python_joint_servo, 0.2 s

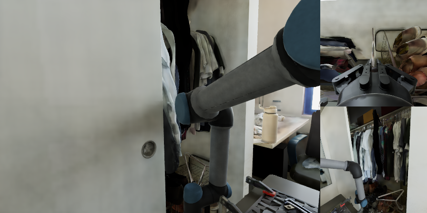R joints -196 21 66 -88 125 -90, 594 -179 -162, 63 -78 1, 1 -1 -100, 15. Camera 30 474 405, 80 -59 -12, -60 -80 -3
arm.servo_j([-3.423, 0.362, 1.158, -1.539, 2.180, -1.578])
arm.gripper.move(0.015)

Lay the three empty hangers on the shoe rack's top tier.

arm.servo_j([-3.428, 0.441, 1.039, -1.476, 2.166, -1.573])
arm.gripper.move(0.000)
